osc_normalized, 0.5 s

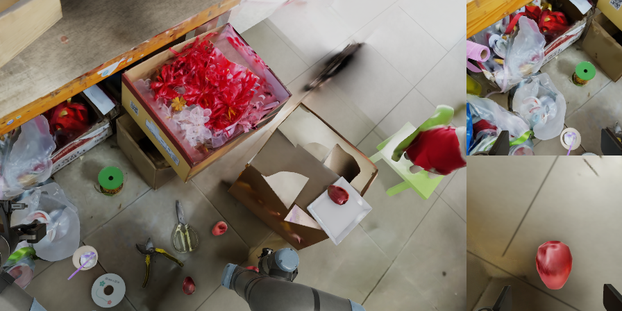R 270 -469 97, 0 0 -100, -93 36 0, 88. L 371 276 603, 48 0 -88, 1 -100 0, 87. Camera 157 17 1525, 38 -27 -89, -9 -96 25

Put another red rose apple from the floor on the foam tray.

[-0.005, -0.003, -0.169, 0.000, 0.000, 0.037, -0.99, 0.000, 0.000, 0.000, 0.000, 0.000, 0.000, -0.99]
